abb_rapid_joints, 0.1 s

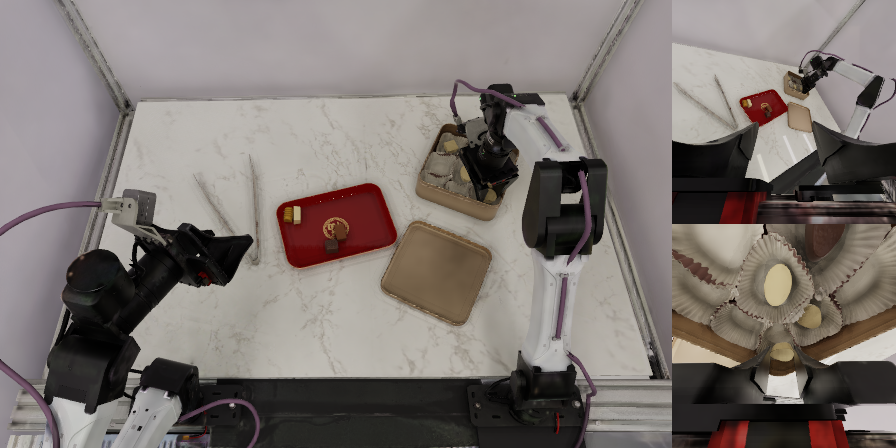R joints 2 130 110 -64 -1 -18, 432 -291 44, 10 3 -99, 35 -94 0, 34. L joints -12 23 45 -30 18 -28, 183 194 312, 85 -51 -13, -38 -78 50, 87. Camera -169 7 955, 50 3 -86, 0 -100 -3
T_ROB_R: MoveAbsJ [1.9,130.5,109.7,-63.9,-0.7,-17.7], vmax, fine, tool0;
T_ROB_R: g_MoveTo 34.5;
T_ROB_L: MoveAbsJ [-12.3,23.0,44.9,-29.8,17.9,-27.5], vmax, fine, tool0;
T_ROB_L: g_MoveTo 87.0;

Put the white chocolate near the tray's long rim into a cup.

T_ROB_R: MoveAbsJ [2.0,132.1,109.8,-64.6,-0.9,-17.3], vmax, fine, tool0;
T_ROB_R: g_MoveTo 16.8;
